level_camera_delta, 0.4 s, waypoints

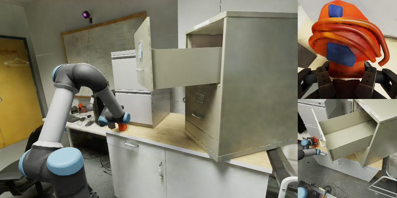R -270 494 1192, 15 82 55, 97 -1 -26, 54. Camera 563, -1 23 97, 100 6 0

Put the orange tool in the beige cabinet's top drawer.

R506462477499497501460
